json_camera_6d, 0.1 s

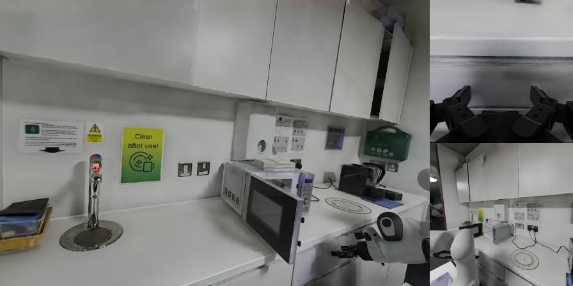R 574 505 975, -49 41 77, 85 2 53, 85. Camera 489, 10 -99 -10
{"arm": {"position": [0.574, 0.505, 0.975], "rotation": [-0.198, -0.912, 0.358, 0.847, 0.024, 0.530], "gripper": 0.085}}

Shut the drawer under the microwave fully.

{"arm": {"position": [0.578, 0.500, 0.968], "rotation": [-0.202, -0.912, 0.358, 0.847, 0.021, 0.532], "gripper": 0.085}}
